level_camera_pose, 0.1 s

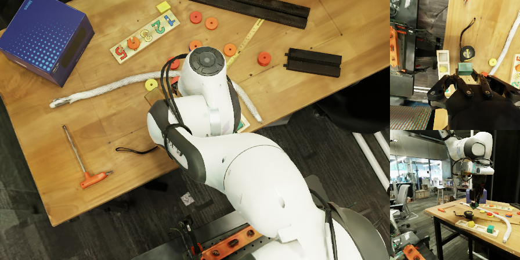R -26 1167 309, -15 99 -7, -57 -3 82, 39. Camera 1277, 0 97 23, 100 0 0
R493792327485599493443497582039

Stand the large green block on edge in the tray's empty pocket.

R502791323473594481440499580000
